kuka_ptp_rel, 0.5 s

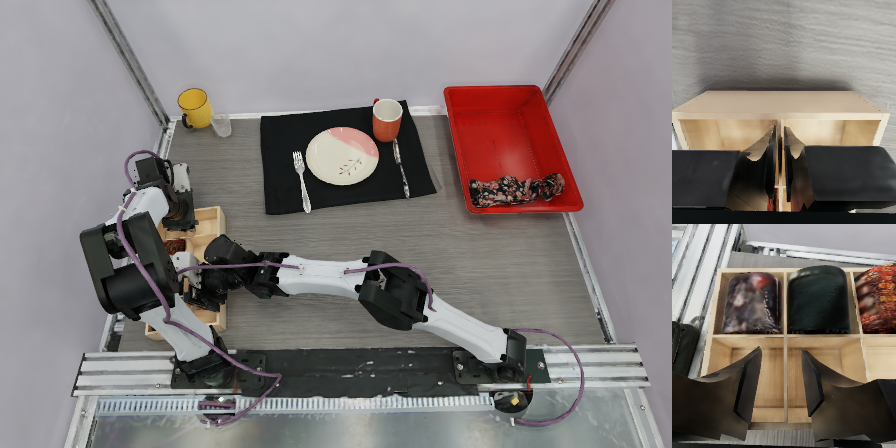R joints 72 152 126 -2 -21 -13, 154 373 56, -11 90 -41, 99 13 1, 40. L joints 19 100 62 -27 5 10, 353 419 38, 43 5 -90, 13 -99 1, 3. Camera -138 39 911, 48 1 -87, -2 -100 -2

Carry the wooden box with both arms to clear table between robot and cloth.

R: PTP_REL {A1 0.01, A2 -0.65, A3 -0.16, A4 -0.29, A5 0.02, A6 -0.05}
R: GRIP(0.0)
L: PTP_REL {A1 -0.06, A2 -0.25, A3 0.26, A4 -0.52, A5 -0.02, A6 -0.06}
L: GRIP(0.0)
